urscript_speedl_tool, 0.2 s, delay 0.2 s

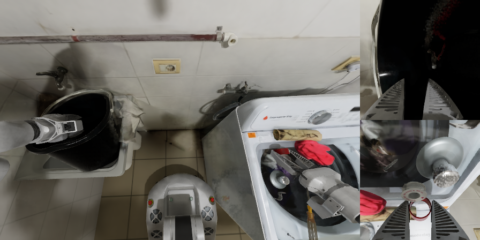R 432 529 58, -12 70 70, -99 -5 -12, 56. L -476 569 194, -18 90 40, 12 43 -90, 54. Camera 560, 1 93 36, 100 -1 0

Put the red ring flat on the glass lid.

speedl(in_tool([-0.066, -0.048, -0.105, -0.04, -0.15, 0.06]), a=5) # right
rq_move(142) # right
speedl(in_tool([-0.020, -0.080, -0.106, 0.09, 0.05, -0.03]), a=5) # left
rq_move(136) # left
